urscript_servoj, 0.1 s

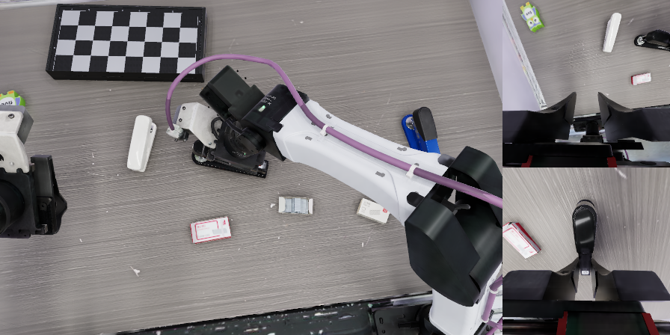R joints 40 121 91 -42 -9 -28, 329 -8 44, 12 33 -94, 94 -34 0, 24. L joints -5 64 60 -53 1 4, 254 284 191, 54 -7 -84, -15 -99 -2, 49. Camera 120 11 733, 27 -5 -96, -12 -99 2
servoj([0.6979, 2.1088, 1.5799, -0.7280, -0.1627, -0.4962]) # right
rq_move(188) # right
servoj([-0.0868, 1.1118, 1.0526, -0.9312, 0.0113, 0.0657]) # left
rq_move(116) # left

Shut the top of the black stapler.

servoj([0.6987, 2.1095, 1.5788, -0.7377, -0.1601, -0.5021]) # right
rq_move(255) # right
servoj([-0.0873, 1.0973, 1.0713, -0.9261, 0.0358, 0.0671]) # left
rq_move(113) # left
